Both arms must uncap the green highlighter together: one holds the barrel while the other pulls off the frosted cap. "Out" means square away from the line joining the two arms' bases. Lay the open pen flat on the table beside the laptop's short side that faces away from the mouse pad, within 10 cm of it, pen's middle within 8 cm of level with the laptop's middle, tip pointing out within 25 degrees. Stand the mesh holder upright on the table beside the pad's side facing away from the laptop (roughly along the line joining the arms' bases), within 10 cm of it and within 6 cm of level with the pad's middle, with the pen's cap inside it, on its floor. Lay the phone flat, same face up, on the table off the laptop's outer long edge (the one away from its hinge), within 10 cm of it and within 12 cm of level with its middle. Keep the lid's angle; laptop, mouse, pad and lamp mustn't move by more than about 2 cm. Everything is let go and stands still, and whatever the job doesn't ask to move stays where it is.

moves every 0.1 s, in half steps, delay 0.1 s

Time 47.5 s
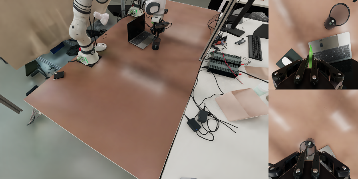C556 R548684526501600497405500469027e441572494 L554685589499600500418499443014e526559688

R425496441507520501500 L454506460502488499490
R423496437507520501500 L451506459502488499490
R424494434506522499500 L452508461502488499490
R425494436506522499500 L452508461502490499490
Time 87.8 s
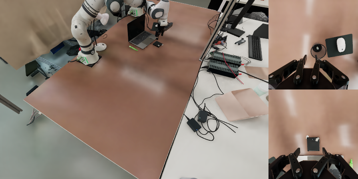C556 R563701549502600500435501424086e456594508 L594681693500600501459500409037e503551734

R475490499
R475494499
R478492500
R479488499
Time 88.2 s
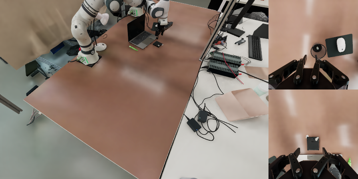C556 R562700549501600500435501424086e455593508 L594681693500600501459500409037e503551734

R482486500
R487486500
R491490500
R496496502
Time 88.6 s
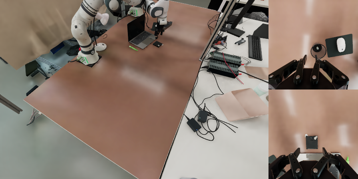C556 R560699549500600499435500424086e454591508 L594681693500600501459500409037e503551734

hold
R503506501
R503506501
R505504502
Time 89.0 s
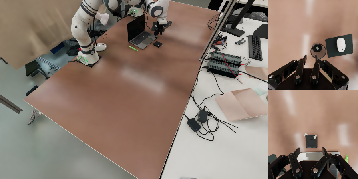C556 R559698549500600500435500424086e453590508 L594681693500600501459500409037e503551734

R505504502
R507502501
R507502501
R507502501
R507502501
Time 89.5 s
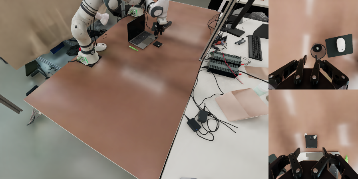C556 R559698549500600500435500424086e453590508 L595681693500600501459500409037e503551734

R507502501
R507502501
R507502501
R505504502
R505504502
R503504501
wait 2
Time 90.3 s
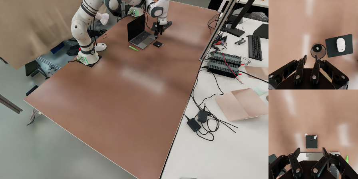C556 R559698549500600500435500424086e454590508 L595681693500600501459500409037e503551734

hold
hold
hold
hold
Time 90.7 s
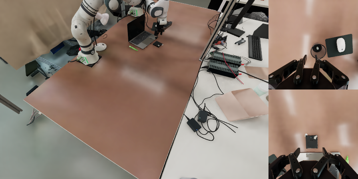C556 R560699549500600500435500424086e454591508 L595681693500600501458500409037e503551734

hold
hold
hold
hold
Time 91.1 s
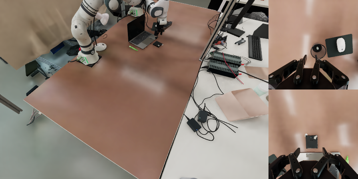C556 R560699549500600500435500424086e454591508 L595681693500600501458500409037e503551734

hold
hold
hold
hold
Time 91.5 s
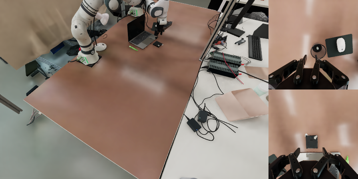C556 R560698549500600500435500424086e454591508 L595681693500600501458500409037e503551734

done
